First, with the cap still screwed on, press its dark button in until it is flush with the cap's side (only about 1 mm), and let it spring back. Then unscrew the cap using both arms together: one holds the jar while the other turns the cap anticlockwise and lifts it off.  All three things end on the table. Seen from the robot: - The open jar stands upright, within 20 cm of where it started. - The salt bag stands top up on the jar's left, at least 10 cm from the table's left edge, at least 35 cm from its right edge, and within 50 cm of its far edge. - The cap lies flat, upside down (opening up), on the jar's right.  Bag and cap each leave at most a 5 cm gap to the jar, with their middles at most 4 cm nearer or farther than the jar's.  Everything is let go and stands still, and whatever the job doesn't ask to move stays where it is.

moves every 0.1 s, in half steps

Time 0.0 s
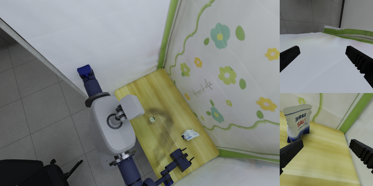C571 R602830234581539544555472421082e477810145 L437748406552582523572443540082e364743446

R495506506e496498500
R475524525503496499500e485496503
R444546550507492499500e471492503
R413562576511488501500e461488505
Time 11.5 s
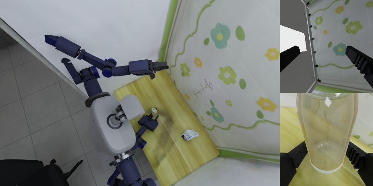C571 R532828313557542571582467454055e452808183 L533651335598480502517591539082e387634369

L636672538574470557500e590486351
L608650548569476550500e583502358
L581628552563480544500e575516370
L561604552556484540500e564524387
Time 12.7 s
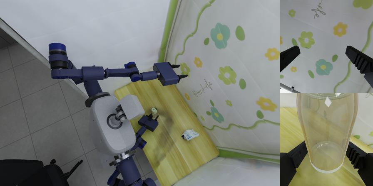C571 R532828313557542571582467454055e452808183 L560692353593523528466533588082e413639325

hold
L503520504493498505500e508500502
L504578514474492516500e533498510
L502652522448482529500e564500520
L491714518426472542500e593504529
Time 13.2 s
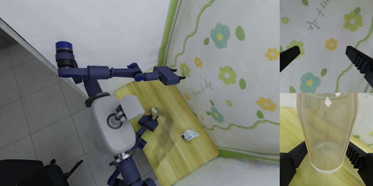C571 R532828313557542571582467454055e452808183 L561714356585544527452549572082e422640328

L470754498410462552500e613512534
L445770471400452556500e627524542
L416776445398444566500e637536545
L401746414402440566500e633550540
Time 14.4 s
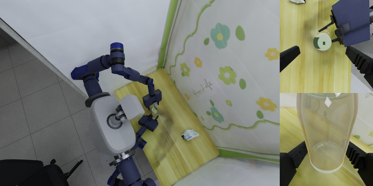C571 R532828313557542571582467454055e452808183 L526800323514591461414492449082e471660342

hold
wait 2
L506520492e517514502
L517562477e545542505
L514572473e549550505
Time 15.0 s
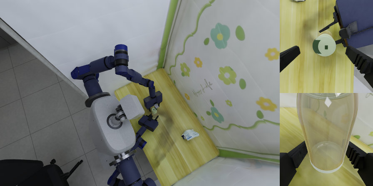C571 R532828313557542571582467454055e452808183 L528808320515591461414492449082e475664343

L502540483e526528502
L498510495
hold
hold
hold
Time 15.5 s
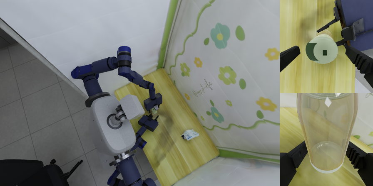C571 R532828313557542571582467454055e452808183 L529811319514591461414491449082e478667343

L500500500500498500460
L500500500500498500460
L500500500500500500460
L500500500500500500460
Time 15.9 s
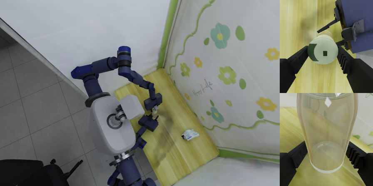C571 R532828313557542571582467454055e452808183 L529811319514591461415491449046e478667343

L500500500500500500460
L500500500500500500460
L500500500500500500460
hold
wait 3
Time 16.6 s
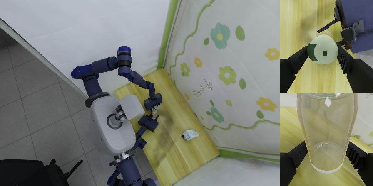C571 R532828313557542571582467454055e452808183 L529811319514591461415491449046e478667343

L500500500500500500514
L500500500500500500513
L500500500500500500511
hold
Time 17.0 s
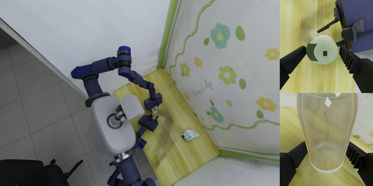C571 R532828313557542571582467454055e452808183 L529811319514591461415491449059e478667343

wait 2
L500500500507540483500
L500500500513578466500
L500500500513588462500e508496545
L502500501512588464500e510496555
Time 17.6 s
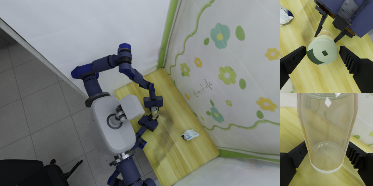C571 R532828313557542571582467454055e452808183 L529811319514591461401517503059e479666348

L500500500512586464500
L500500500513588462500
L502500501508548480460
L500500500502508496460
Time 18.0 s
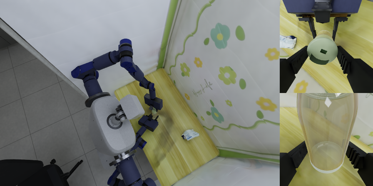C571 R532828313557542571582467454055e452808183 L529811319514591461418533547046e480666355

L500500500500500500460
L500500500500500500460
L500500500500500500460
L500500500500500500460
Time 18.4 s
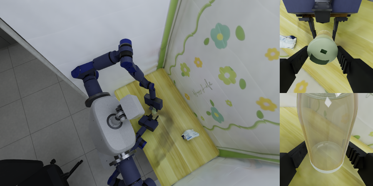C571 R532828313557542571582467454055e452808183 L529811319514591461418533547046e480666355

L500500500494464515490
L500498500489428530490
L500498500487418534490
L500498500486418536490
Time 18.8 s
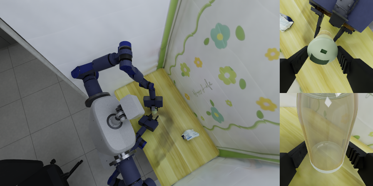C571 R532828313557542571582466454055e452808183 L529811319515591461401515498046e479666350

L499500502488418536490
L499500502489420535490
L500498500489420535490e498500495
L500498500486418536490e501498503
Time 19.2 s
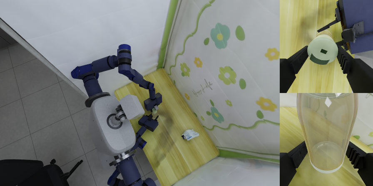C571 R532828313557542571582466454055e452808183 L529810319514591461422486439046e478666345

L500500500487420534490
L500500500489420535490
L499494502492456519490e498494508
L499490506498492504490e498488526
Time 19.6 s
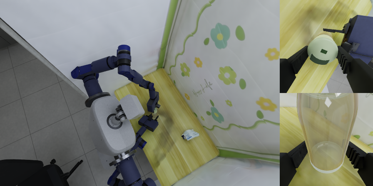C571 R532828313557542571582467454055e452808183 L528809319514591461458470414046e477666344

L500482509
L497478510
L497476510
L497476510e485480515
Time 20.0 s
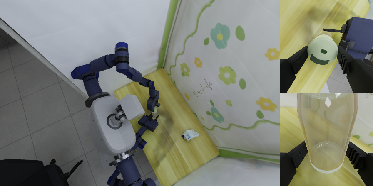C571 R532828313557542571582467454055e452808183 L528805321514591461458470414046e475663346

L499484506e492486516
L499494502
hold
hold
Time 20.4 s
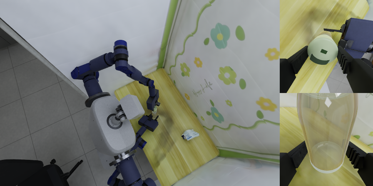C571 R532828313557542571582467454055e452808183 L528804322514591461458469414046e474662348

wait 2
R505504503503502499490e499500502
R517516511509506500490e503502508
R528530519517510502490e508506515
R537542524525510504490e510508519
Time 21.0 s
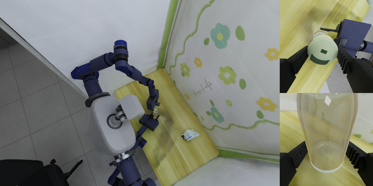C571 R536832316560535572580473447055e452809185 L528804322514591461458469414046e474662348

R538550527529508504490e515510524
R534554525532506508490e517510524
R525552525531502510490e517510524
R517548520528502510490e516508522
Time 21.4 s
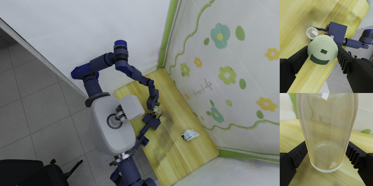C571 R542843321561522576579491440055e456811190 L528804322514591461458469414046e474662348

R510538512522500509490e511506517
R505522507514498507490e508504511
R501508503e502500505
hold
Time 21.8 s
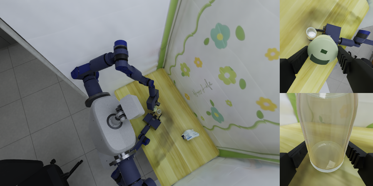C571 R543848322559518578580500440055e457811192 L528804322514591461458469414046e474662348

hold
hold
hold
R500512500e496498507
R500530500e496498516
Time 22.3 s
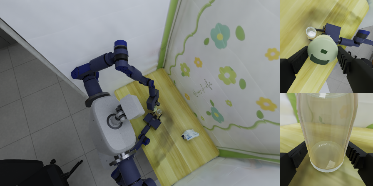C571 R543849323559517578580499440055e457811193 L528804322514591461458469414046e474662348

R500534500e497498514
R502516501e501500507
hold
hold
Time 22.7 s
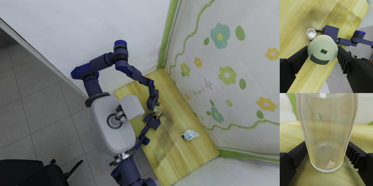C571 R543852323559518578580500440055e456811194 L528804322514591461458469414046e474662348

hold
hold
R500500500500500500520
R500498500500500500520
R500500500500500500516
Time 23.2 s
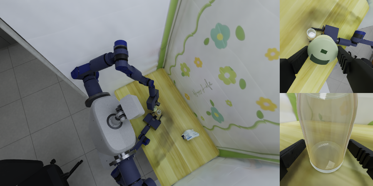C571 R543852323559518578580500440073e456811194 L528804322514591461458469414046e474662348

R500500500
hold
hold
R491480486e489496483
R471434456498502499500e473488436
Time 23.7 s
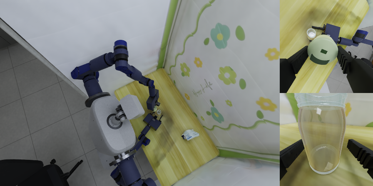C571 R543847320560517578579499439074e455810191 L528804322514591461458469414046e474662348

R448400435e466480401
R449416446501498503500e474482416
R475464475e492492460
R494494495
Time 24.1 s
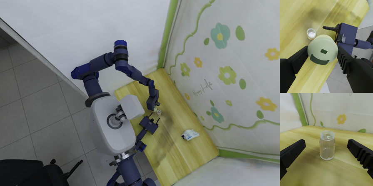C571 R535834312559518579580500440074e451807178 L528804322514591461458469414046e474662348

hold
hold
hold
R502494501503500499500e499500502
R507484504506498492500e507504499
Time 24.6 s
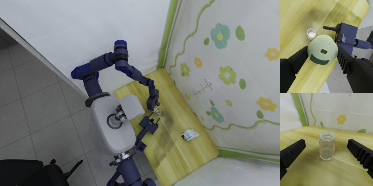C571 R535834312559516579580499440074e451808178 L528804322514591461458469414046e474662348

R510468507514494482500e517510498
R510456512518490474500e527516496
R505448512521486468500e534518495
R495442509524482467500e538520493
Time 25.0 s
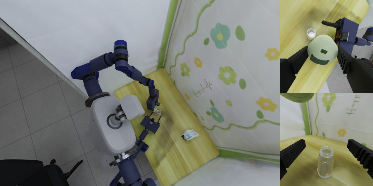C571 R536824314553493584584492446074e457811177 L528804322514591461458469414046e474662348

R486442504525478466500e543520491
R478448500525474466500e544520494
R469456495521474468500e542518493
R466464491519476472500e539516494
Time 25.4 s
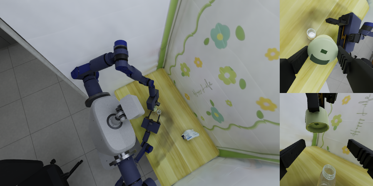C571 R531813314533467589589479459074e465814176 L528804322514591461458469414046e474662348

R468474488517478477500e534512495
R474484489511482483500e526508498
R484492492506488489500e514506498
R495496497503496495500e506502501
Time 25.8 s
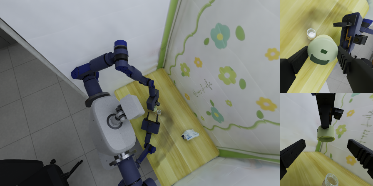C571 R526810312519458589590472468074e470816175 L528804322514591461458469414046e474662348

hold
hold
hold
hold
R504490522e507504517
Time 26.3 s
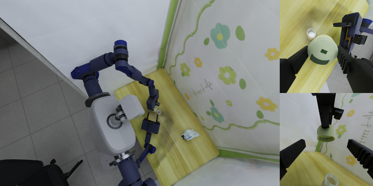C571 R527809313519458589590471467074e470816176 L528804322514591461458469414046e474662348

R512472567e520510549
R513464575e523510555
R506476539e512504529
R502494510
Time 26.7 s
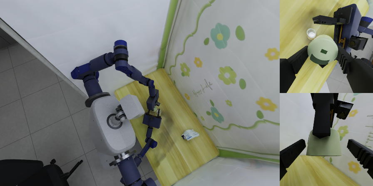C571 R529804323519457588590471467074e474818184 L528804322514591461458469414046e474662348

hold
hold
hold
R500500500500500500460
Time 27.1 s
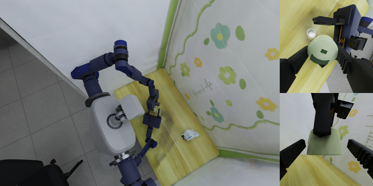C571 R529804323519457588590471467068e474818184 L528804322514591461458469414046e474662348

R500500500500500500460
R500500500500500500460
R501500498499500502460
R500500500500500500460
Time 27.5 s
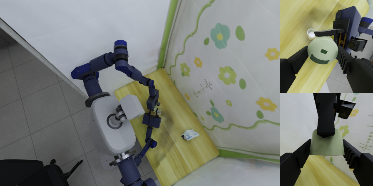C571 R528804323518458589590471467046e474818183 L528804322514591461459470414046e474662348

R500500500500500500460
L500500500500500500522
L500500500500500500522
L500498500500500500517
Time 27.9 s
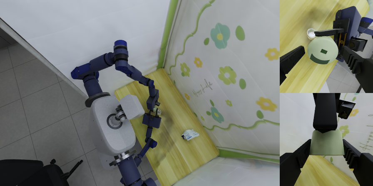C571 R528804323518458589590471468046e474818183 L528804322514591461459470414066e474661348

L500500500
hold
hold
L493484510504506497500e487488495
L472448537510524494500e453460487
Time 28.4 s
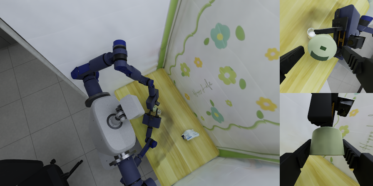C571 R528804323518458589590471467046e474818183 L526801324513592462454472416066e470659347

L442406567516542490500e412432474
L415382584519550490500e381420465
L398380582519550494500e367428460
L402400566517540498500e380446462
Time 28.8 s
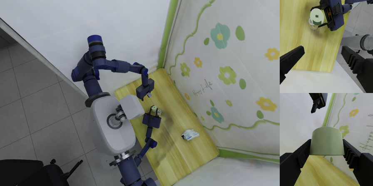C571 R528804323518458589590471467046e474818183 L507779339505595471426484435066e450645341

L433438542512524499500e416468474
L474474516505510498500e465488489
L496494503
hold
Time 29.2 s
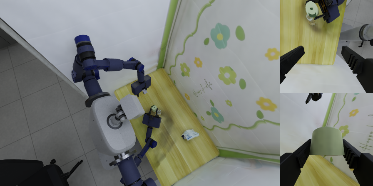C571 R528804323518458589590471467046e474818184 L501774343504596474421487440066e441642338

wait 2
R497496501500500496490e504502500
R493488505500498482490e514504503
R485476508502496462490e528508508
R477466510502496445490e541510512
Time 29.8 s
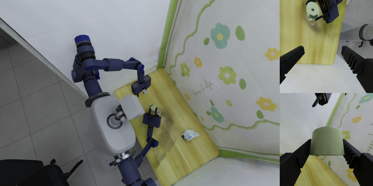C571 R526801325509455589583455469046e478819185 L501774343504596474421487440066e441642338

R469466511503496429490e552512514
R460468511505494417490e563512517
R457478509507492404490e573510520
R457494505509490396490e583508523
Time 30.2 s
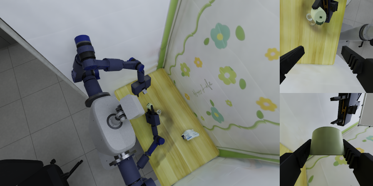C571 R517796327474457586540414469046e491821188 L501774343504596474421487440066e441642338

R461510497512488391490e587504523
R472530490514486388490e591498525
R490548484514482388490e594494527
R511560479513478389490e596488528
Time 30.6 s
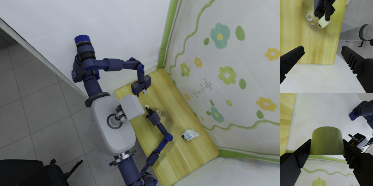C571 R512803324438486578467415459046e510820194 L501774343504596474421487440066e441642338

R533566472512476391490e594482527
R556570466511474397490e591478525
R577564461507472404490e587474523
R590556457503470413490e583470523
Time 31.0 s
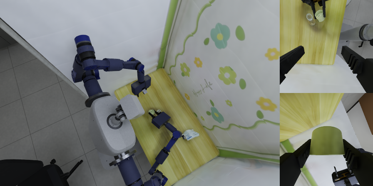C571 R524817316430532564429460442046e529816199 L501774343504596474421487440066e441642338

R598544455500472423490e573470520
R597530456499476434490e564470516
R591520460496478444490e554472513
R578510464494482456490e544476512
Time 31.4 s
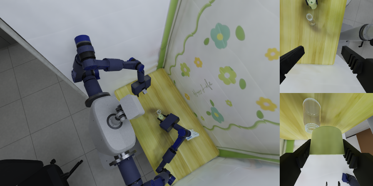C571 R543824307442563552429493430046e541810202 L501774343504596474421487440066e441642338

R559504474496488469490e530482507
R535502485498492483490e517490502
R513500493498498495490e506496501
hold
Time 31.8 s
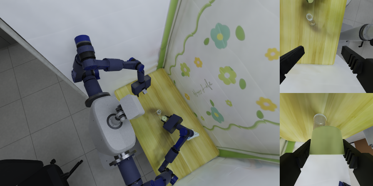C571 R550824304448570548433500426046e545808203 L501774343504596474421487440066e441642338

hold
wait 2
R503534504e491506495
R504616509502500501490e474518484
R501678503e459524474
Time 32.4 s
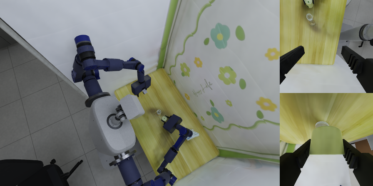C571 R551839306448570549432502426046e542810202 L501774343504596474421487440066e441642338

R492656489e466520480
R494572490e484508492
R496516498
hold
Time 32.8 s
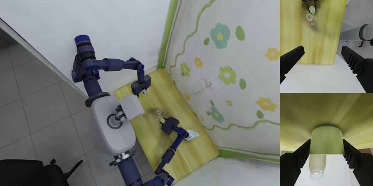C571 R550853305448570549432500427046e538812199 L501774343504596474421487440066e441642338

hold
hold
R501500498499498497521
R500498500498500499521
R500498500500500500517
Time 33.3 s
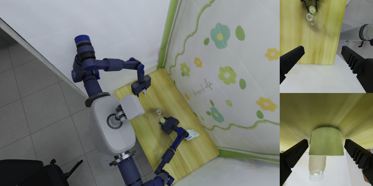C571 R550854304448570548432500426065e538812199 L501774343504596474421487440066e441642338

hold
hold
hold
R503472504e507496504
R511406508501502503500e522488514
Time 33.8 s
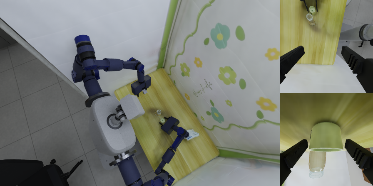C571 R550849305448570548432500427065e540811200 L501774343504596474421487440066e441642338

R516340504e540476523
R515316492e549470528
R508338481502498496500e545470526
R503396481500496496500e531478518
